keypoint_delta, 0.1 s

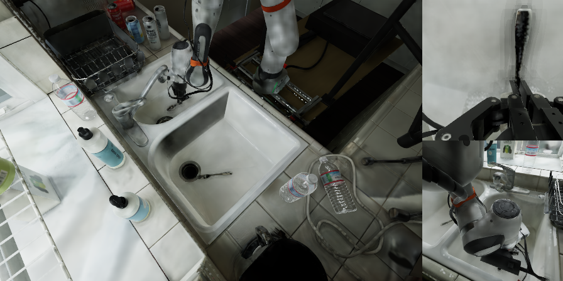R -181 899 712, -15 98 -10, 67 3 -75, 7. Camera 723, 0 89 46, 100 0 0

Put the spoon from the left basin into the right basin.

R500501498500500496491500507
